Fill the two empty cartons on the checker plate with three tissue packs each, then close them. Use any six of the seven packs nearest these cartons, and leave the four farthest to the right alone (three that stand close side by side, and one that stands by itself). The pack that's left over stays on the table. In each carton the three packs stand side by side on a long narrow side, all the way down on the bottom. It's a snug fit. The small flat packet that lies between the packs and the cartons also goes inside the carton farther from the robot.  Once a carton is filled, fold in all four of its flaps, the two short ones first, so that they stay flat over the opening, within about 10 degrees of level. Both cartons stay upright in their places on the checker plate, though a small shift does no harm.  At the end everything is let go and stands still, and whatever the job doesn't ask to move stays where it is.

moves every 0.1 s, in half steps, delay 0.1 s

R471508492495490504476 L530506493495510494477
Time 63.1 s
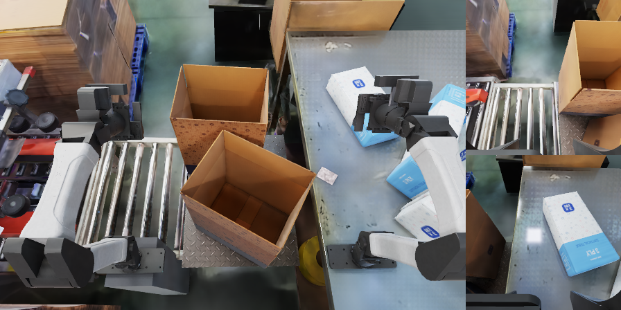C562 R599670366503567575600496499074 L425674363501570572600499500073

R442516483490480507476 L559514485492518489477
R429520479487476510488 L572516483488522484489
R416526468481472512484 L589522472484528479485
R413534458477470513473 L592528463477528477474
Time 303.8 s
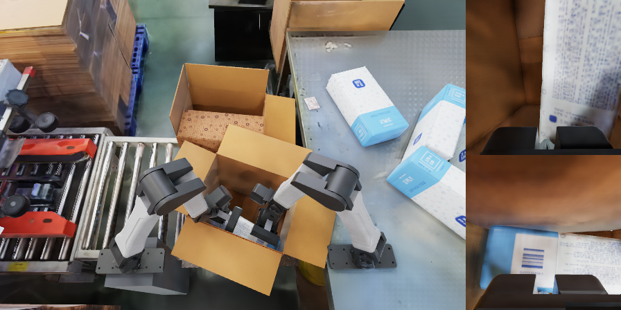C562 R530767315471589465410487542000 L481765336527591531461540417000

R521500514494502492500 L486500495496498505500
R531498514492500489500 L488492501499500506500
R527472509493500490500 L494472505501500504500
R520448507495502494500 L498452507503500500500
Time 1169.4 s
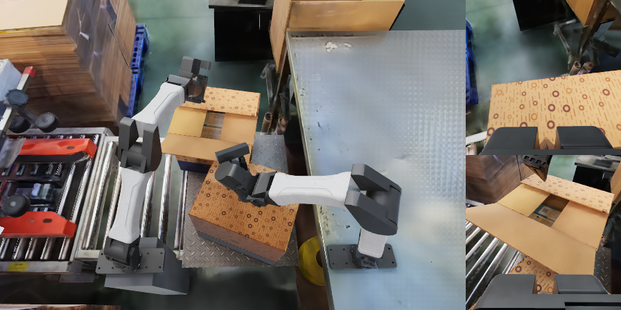C562 R498711345472557578594498535000 L470715427516575564597501474000

L504486495
L505494496
L505506496
L504510495
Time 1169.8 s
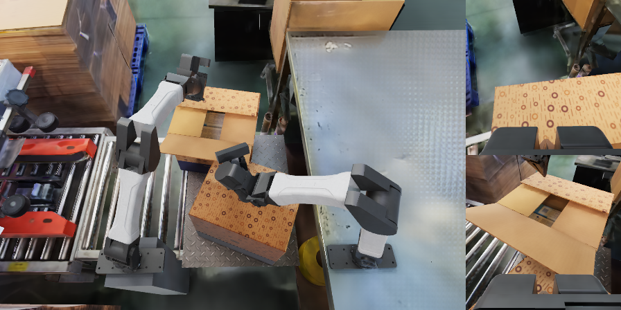C562 R498711345472557578594498535000 L470711426517574566597501474000

L503508498
L502506499
hold
hold
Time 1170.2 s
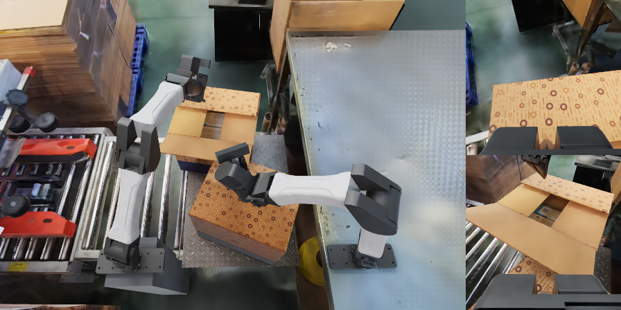C562 R498711345472557578594498535000 L470712425517574565596501474000

R498502501 L483478508
R498502504 L464456512
R498504504 L456444515
R491518512508510504500 L452424513506504501500
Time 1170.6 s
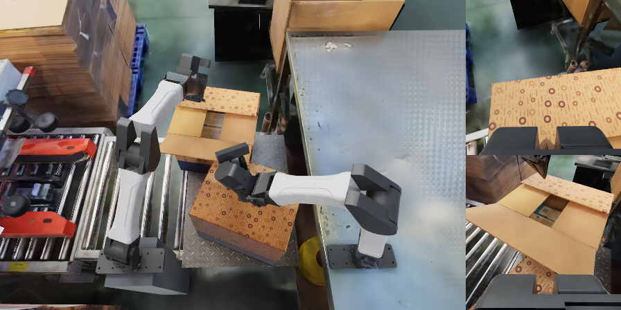C562 R498711345472556578594498535000 L470708425519575564596499473000

R486532518516518508500 L443424501505510504500
R484538525522524509500 L445428487505514506500
R483532540518520511500 L450412477509520506500
R483518558514514512500 L455402471512524506500
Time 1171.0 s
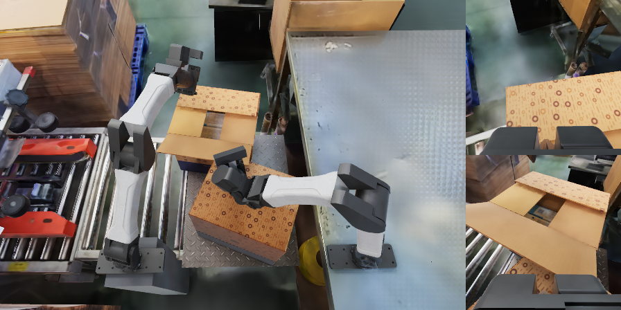C562 R498718348478553582595494530000 L463699424521574564595499469000

R482504569511510514500 L457412467510524507500
R486480568508508514500 L453432458509528508500
R493464558506506511500 L449452446504530512500
R493460540503500508500 L451468445501530512500
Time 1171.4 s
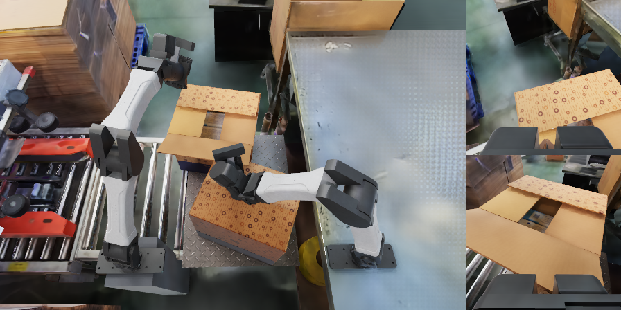C562 R496718356479550584596496526000 L458685417528571564591502458000

R500452543496498505500 L452474441501532512500
R510446550491498502500 L455482431501534512500
R516442551489498498500 L457490430498534511500
R520444553486496495500 L460496427498534511500
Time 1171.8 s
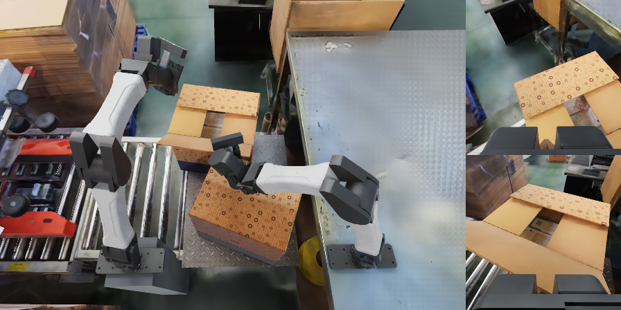C562 R494711363477551583596499527000 L453682405534573559584505445000

R523450550482492493500 L463504428499534508500
R521458541482488493500 L466512425496532508500
R521470544481486492500 L469516423498532507500
R520484543477482490500 L470516425499532506500
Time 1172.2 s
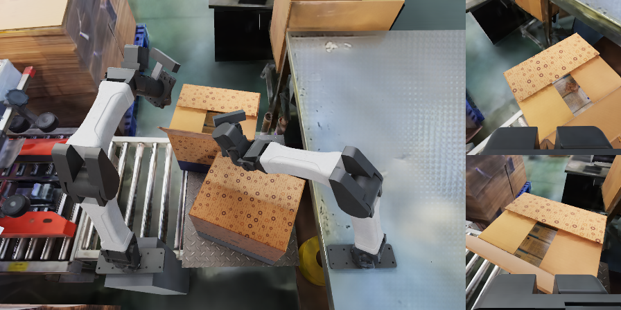C562 R496703371476555580596500528000 L449682394540575552576505435000

R517494542476482488500 L473518428498532504500
R515512546478480487500 L476516428500532503500
R515530544479478486500 L478520429501530502500
R513538538481476484500 L482524426500528500500
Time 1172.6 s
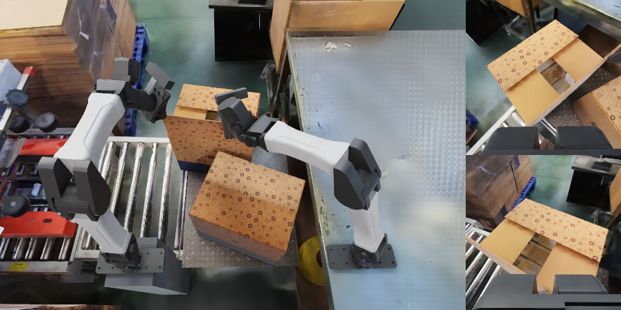C562 R497697382472560574594501535000 L446685381547577544566503425000

R510542540485476486500 L484524426500528500500
R505542544490474490500 L486524428503528498500
R504542542491476492500 L487524430503528498500
R503546543491478492500 L490526427502526496500
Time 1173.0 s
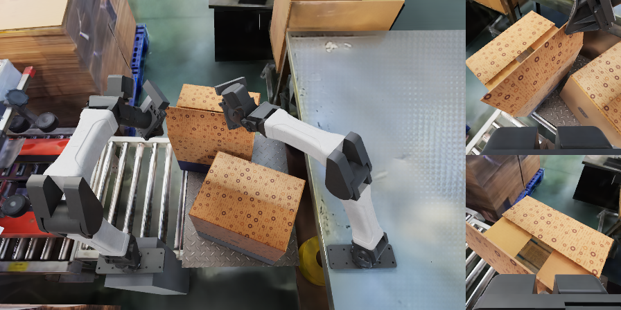C562 R499699390467564569590499544000 L445688368553576537556501417000

R502550546490480493500 L493528428504526495500
R501550542490482493500 L494528432504526495500
R505564544486482491500 L493520458502518496500
R507576545484482489500 L495508486503512498500
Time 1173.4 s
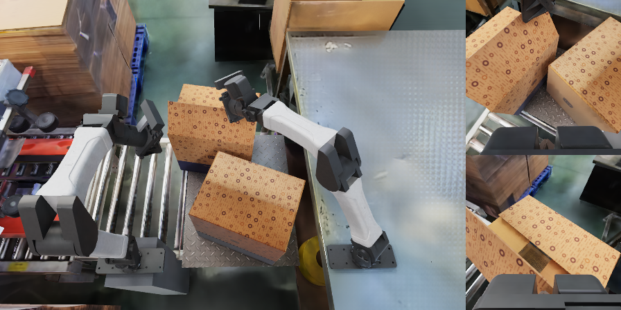C562 R498703399463566565586498551000 L444692355559575530547498412000

R507592542486486491500 L495504504504508499500
R511606534486490491500 L492504506504504502500
R511588514487494492500 L489506506
R502586513490496493500 L489506506
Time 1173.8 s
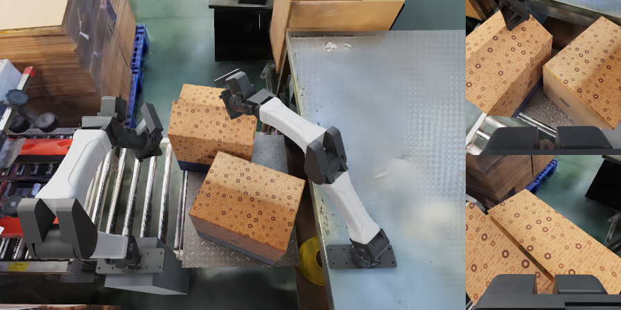C562 R498713407461569561583498555000 L445692354561574529543499410000

R496584518492496496500 L491506504
R493568520 L494506502
R501570514494498499500 L497506502
R509566508493500498500 L498506501
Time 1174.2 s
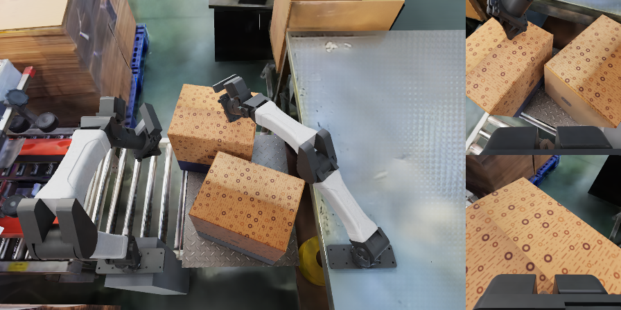C562 R497722410461571559582498557000 L444692354561574529543500410000

R509552508 L498504501
R509554508 L498504501
R510522503 L498504501
R510498500 L498504501
